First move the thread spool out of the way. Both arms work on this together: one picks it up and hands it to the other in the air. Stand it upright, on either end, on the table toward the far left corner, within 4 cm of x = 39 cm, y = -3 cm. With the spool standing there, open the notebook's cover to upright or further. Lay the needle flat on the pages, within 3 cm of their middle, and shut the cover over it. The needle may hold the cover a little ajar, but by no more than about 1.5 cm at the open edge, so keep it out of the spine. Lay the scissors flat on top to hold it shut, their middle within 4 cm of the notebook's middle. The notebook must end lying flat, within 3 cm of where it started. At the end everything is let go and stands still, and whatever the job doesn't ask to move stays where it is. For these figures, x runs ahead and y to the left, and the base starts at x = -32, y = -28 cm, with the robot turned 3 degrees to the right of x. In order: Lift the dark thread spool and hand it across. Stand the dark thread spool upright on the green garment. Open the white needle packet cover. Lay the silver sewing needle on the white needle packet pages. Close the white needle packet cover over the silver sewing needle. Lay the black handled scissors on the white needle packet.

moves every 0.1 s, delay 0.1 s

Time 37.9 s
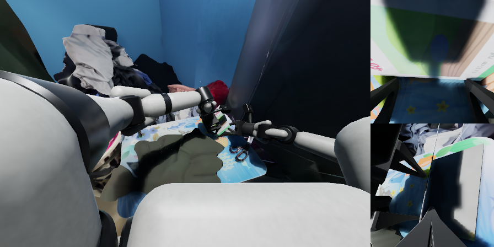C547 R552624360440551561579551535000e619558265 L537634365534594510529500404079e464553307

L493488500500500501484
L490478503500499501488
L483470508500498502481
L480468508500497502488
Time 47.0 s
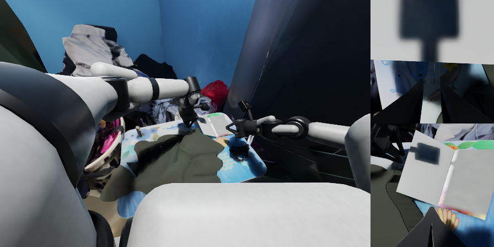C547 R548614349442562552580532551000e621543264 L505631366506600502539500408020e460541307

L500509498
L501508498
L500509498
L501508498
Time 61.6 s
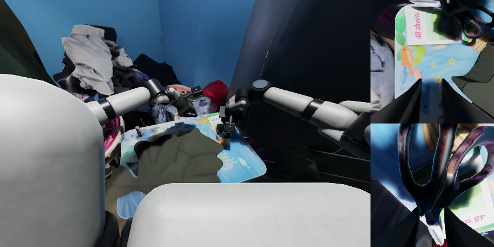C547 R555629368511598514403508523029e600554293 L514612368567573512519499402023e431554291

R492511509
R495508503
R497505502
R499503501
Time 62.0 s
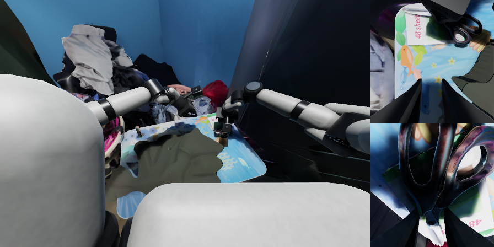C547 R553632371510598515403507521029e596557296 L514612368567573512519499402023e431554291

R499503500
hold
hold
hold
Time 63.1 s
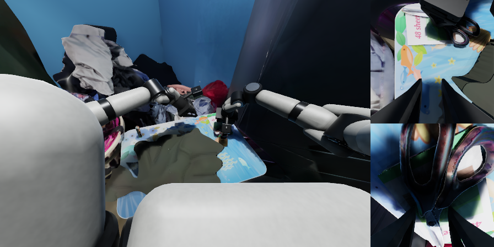C547 R553633371510598515402506521041e596557296 L514612368567573512519499402023e431554291

R501480500501500499507
R502474500
R502471495504500499500
R503472488505501499500
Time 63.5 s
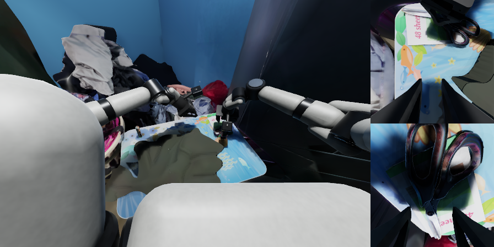C547 R552626369508598516402504521049e600553293 L514612368567573512519499402023e431554291

R505473477508501498500
R506472470511501498500
R505471465512501499500
R507472466512501499500
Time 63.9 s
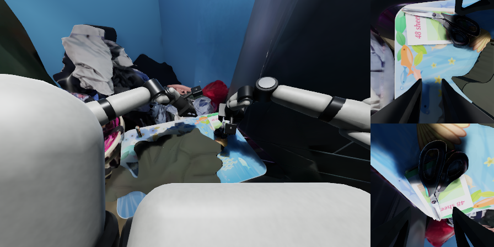C547 R552614358509595529402502522049e609545284 L514612368567573512519500402023e431554291

R506479472509501499500
R505485480507501499500
R504491492504501499500
R501496496
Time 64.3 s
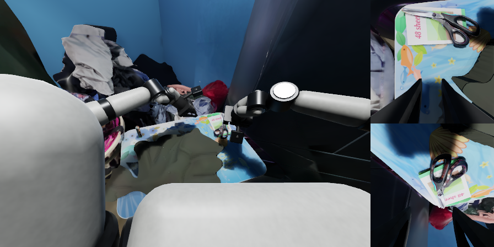C547 R553609349510592538402501522049e615538275 L514612368567573512519500402023e431554291

R501498501
R500497501
R500498501
R500498501
Re499494500
Re499495500
R501497503
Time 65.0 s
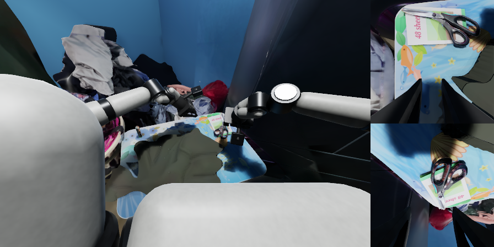C547 R553609348510592537402502522049e616537274 L514612368567573512519500402023e431554291

R501497503
hold
hold
hold
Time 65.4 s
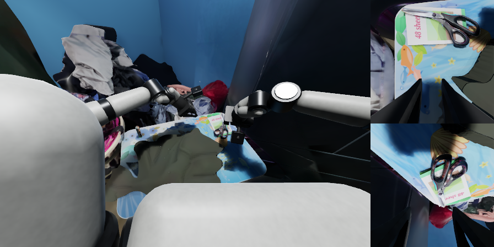C547 R553608349510592538402501522049e615536274 L514612368567573512519500402023e431554291

hold
hold
hold
hold
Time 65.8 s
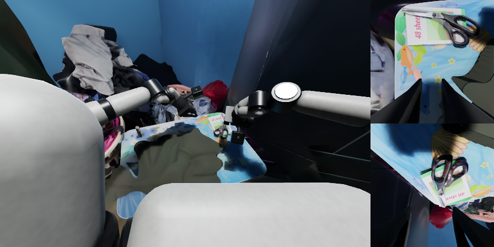C547 R554608349510592538403501522049e615536274 L514612368567573512519500402023e431554291

hold
hold
hold
hold
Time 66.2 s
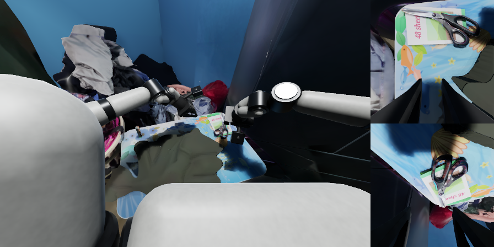C547 R554608349510592538403501522049e615536274 L514612368567573512519500402023e431554291

hold
hold
hold
hold
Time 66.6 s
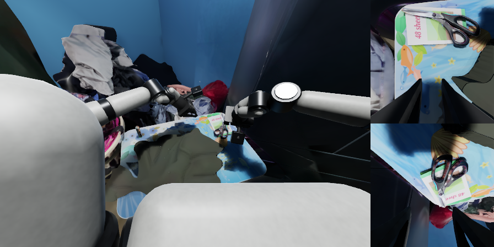C547 R554608349510592538403501522049e615536274 L514612368567573512519500402023e431554291

done
